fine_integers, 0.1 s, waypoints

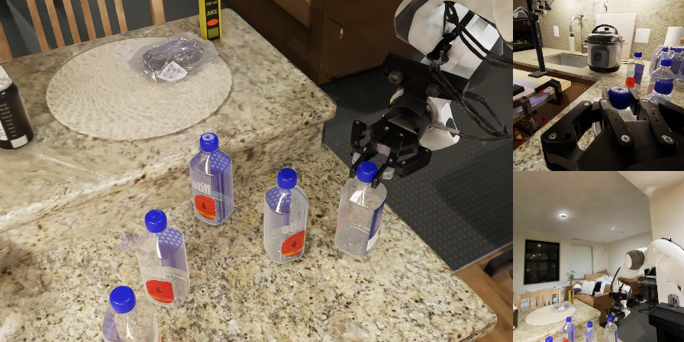R 458 -34 182, -40 91 -10, 91 41 2, 32. Camera 23 421 741, 64 -38 -67, -51 -86 0
45828,-3411,18228,-9395,-14762,-8726,3187

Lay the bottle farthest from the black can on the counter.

45655,-3502,20017,-9359,-14770,-8504,99
